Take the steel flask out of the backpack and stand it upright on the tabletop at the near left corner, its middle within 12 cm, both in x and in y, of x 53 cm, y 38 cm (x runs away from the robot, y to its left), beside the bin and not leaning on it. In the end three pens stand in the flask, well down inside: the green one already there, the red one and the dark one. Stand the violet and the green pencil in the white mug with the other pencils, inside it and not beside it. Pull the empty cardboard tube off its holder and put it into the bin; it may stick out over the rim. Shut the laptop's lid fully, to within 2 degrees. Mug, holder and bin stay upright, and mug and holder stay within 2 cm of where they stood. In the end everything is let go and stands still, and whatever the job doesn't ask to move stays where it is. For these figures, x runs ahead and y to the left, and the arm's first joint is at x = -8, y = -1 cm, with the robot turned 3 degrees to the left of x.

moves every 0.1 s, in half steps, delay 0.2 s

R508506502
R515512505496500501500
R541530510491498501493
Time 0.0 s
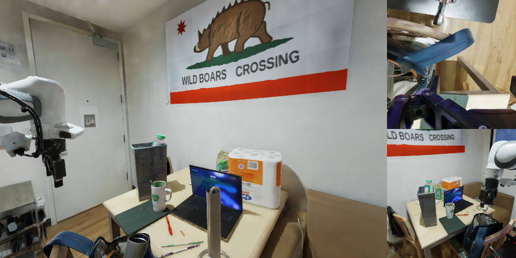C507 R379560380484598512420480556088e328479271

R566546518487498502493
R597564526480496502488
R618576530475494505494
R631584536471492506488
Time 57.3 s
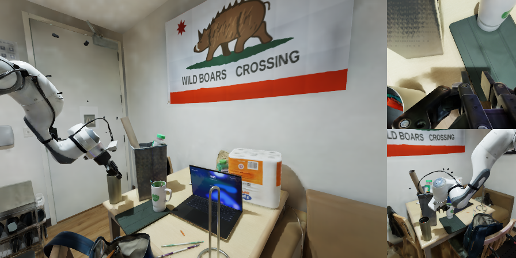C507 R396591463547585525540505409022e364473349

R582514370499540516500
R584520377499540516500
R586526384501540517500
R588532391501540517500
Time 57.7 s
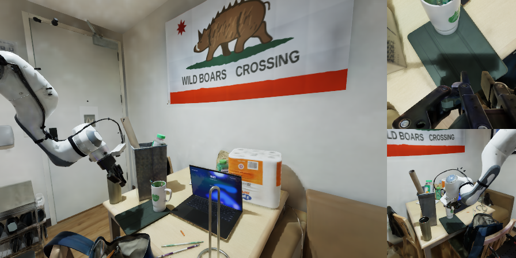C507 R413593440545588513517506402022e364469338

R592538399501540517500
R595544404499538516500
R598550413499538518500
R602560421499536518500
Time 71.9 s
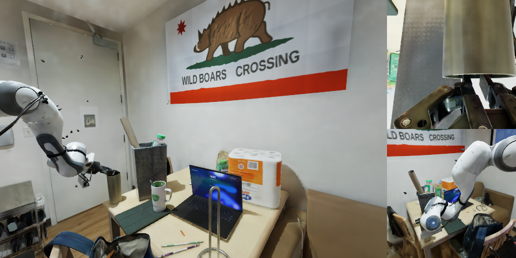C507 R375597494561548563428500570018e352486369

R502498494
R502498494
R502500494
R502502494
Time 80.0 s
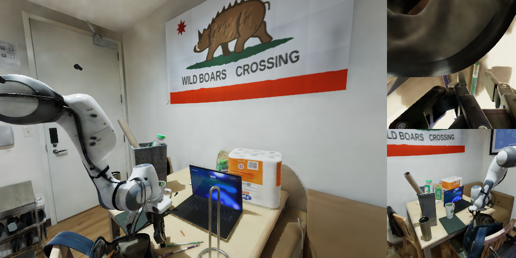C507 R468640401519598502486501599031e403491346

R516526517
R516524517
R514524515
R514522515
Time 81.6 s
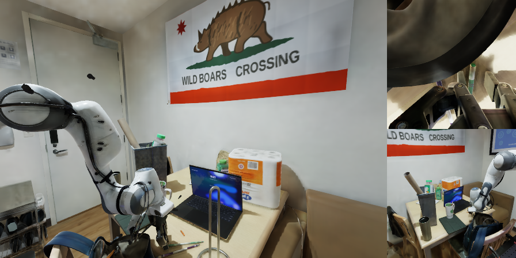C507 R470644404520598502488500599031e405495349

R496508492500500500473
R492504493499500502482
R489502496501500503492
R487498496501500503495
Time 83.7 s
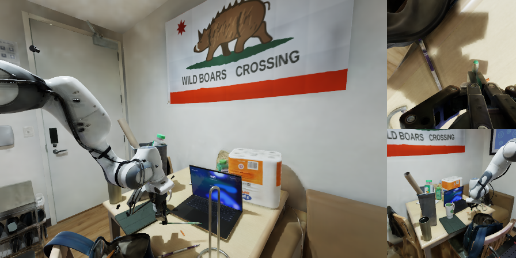C507 R468619410512599507498493600005e398483340

R443360562525526556495
R443362570527528556495
R442362574527528556495
R442358574528528557495
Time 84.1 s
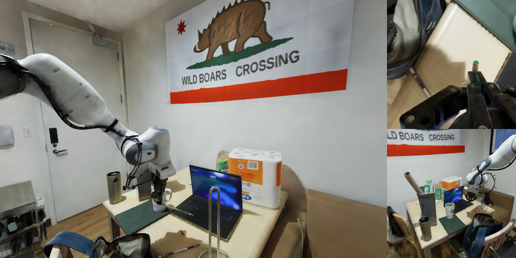C507 R461600417489597519519483597005e394478333

R443356575528528557495
R441352576528530557495
R441350576527532556495e481488492
R441350576527532556495e479486494
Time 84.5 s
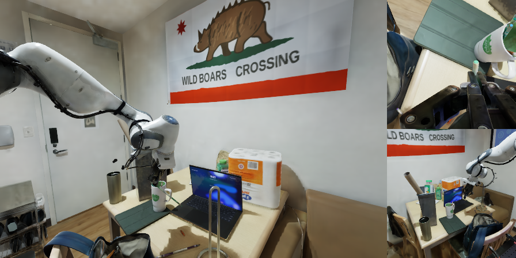C507 R454583429468587537540478589005e393477331

R443350577527532556495
R453366584527532556495
R463380591527532556495
R481408607528532557495
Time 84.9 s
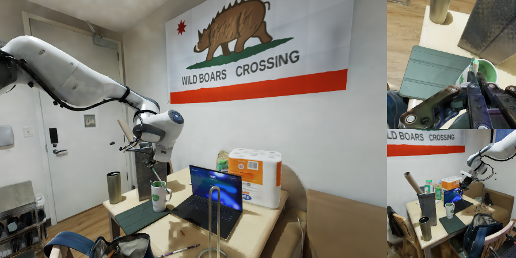C507 R448565441455570555562480576005e393476331

R498430623528530557495
R514460632529530555495
R529482637530530553495
R526524604522520538495
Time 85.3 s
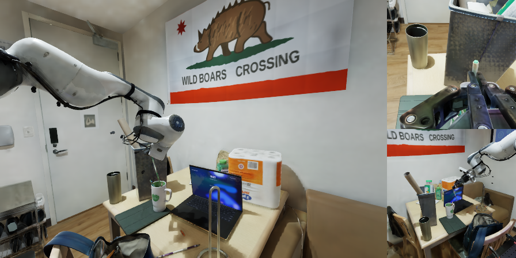C507 R445555455451549572579490561005e395478332

R521556567516510524495
R517568539510504514495
R516564524511502505495
R513558519512502502495
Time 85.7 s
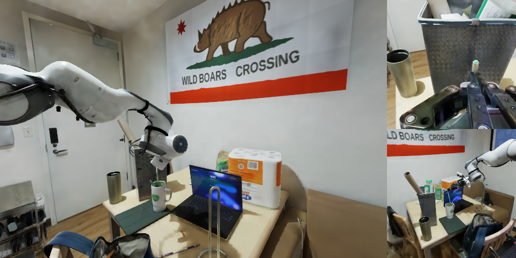C507 R447561466451536580585501552005e404486336

R512554516511500499495
R512554516511500497495
R512556514509500497495
R512550514509500497495e518538522
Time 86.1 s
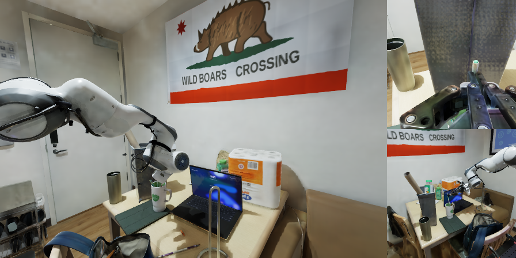C507 R448578467451534580586504551005e411494339

R512544514509500497495
R512528516509500497495
R511514518509500497495
R511502518509500497495
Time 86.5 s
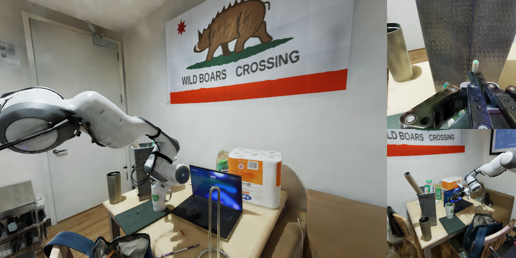C507 R448590466451533580586504551005e414500340

R513494519509500497495
R513488519509500497495
R512484516508500496495
R512480516508500496495
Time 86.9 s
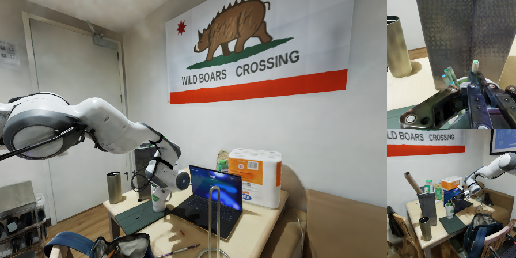C507 R448596466450533580586504551005e416503342

R510476516508500496495
R510474516508500496514
R510474516508500496513
R510474516508500496512
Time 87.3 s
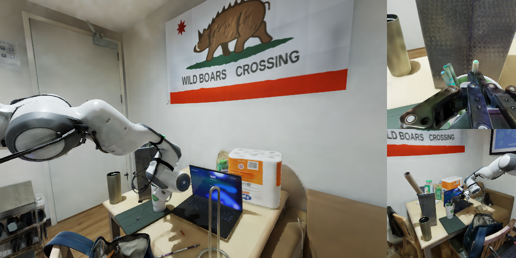C507 R448596466450533580586504551005e417504342

R507478513508500496500
R502484507
R499490502
R499494497
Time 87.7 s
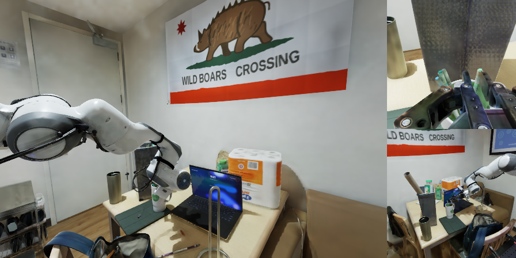C507 R450594468451532581586501551018e416504343

R497496497
R497496497
R497496497
R497496497
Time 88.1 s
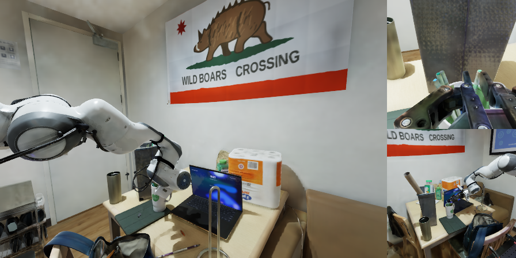C507 R450594469452531582586500551018e416504343

R499496497
hold
hold
hold
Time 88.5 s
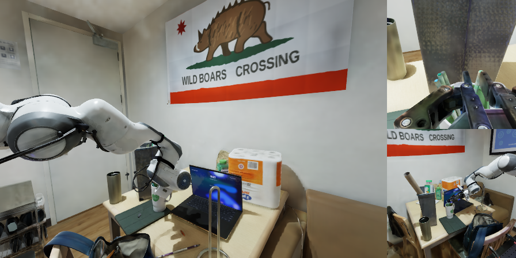C507 R450593469451531582586500551018e416504343

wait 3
R499488497
R499476497
R505460489498498499500
R512448481497496497500
R531472453490480486500
R548500431481466473500
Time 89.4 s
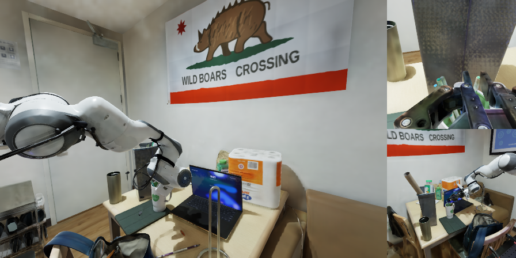C507 R450590469451530582585498552018e416503342

R567534412476454463500
R578556409474450461500
R585570413475448459500
R587582420477448459500
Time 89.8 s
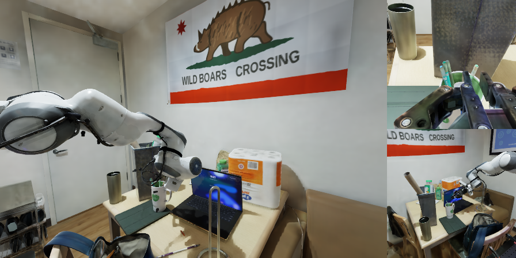C507 R457587457443543571574490566018e415502341

R591590423478446457504
R593594424480446456500
R598594421480444456505
R600592420480444456500
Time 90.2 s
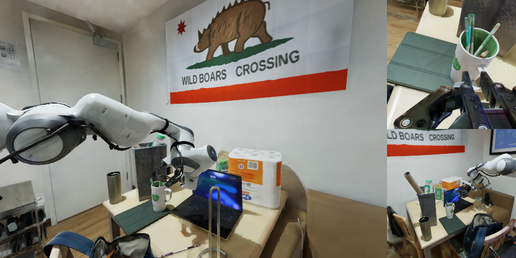C507 R468594442439563548552485584021e419509343

R603590417481444454500
R604590415481444454500
R602588414481444454500
R602586412481444454500
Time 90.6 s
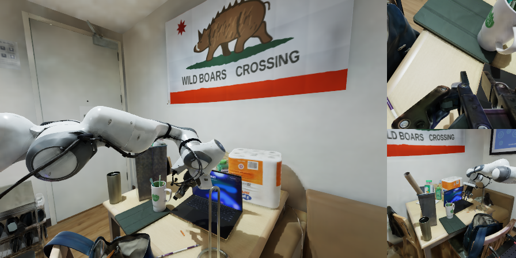C507 R480604428444579525523486596024e421520348

R601586410481442454500
R602584408481442452500
R596584419483446453500
R584584424484448457500
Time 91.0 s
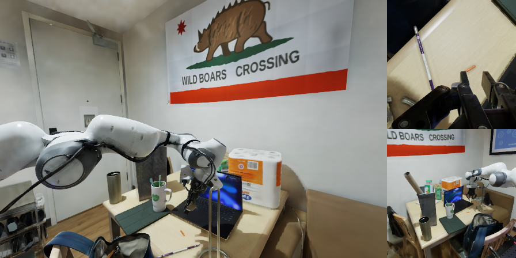C507 R491612416457590505497493600024e422526351

R556582442486462471500
R534578458491474481500
R518562476495484490500
R510554486498488493500
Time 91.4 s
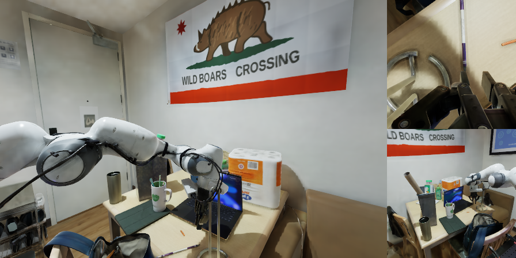C507 R505624404478597489473505596024e421526352

R508542494500490494500
R509534497500492494500
R509530499499492496500
R509526499499492496500
